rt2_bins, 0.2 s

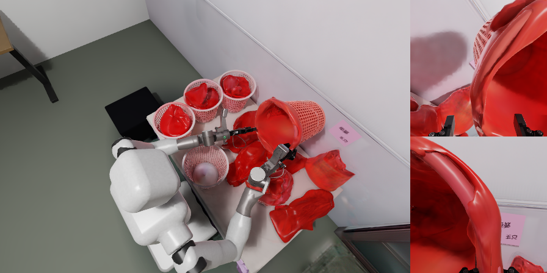R 664 -141 684, 100 5 -2, 5 -100 7, 8. L 622 87 564, 93 -36 -4, -17 -53 83, 70. Camera 77 -215 1576, 26 37 -89, 81 -58 0

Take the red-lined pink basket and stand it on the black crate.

0 128 128 128 128 128 128 255 137 125 127 128 128 128 0
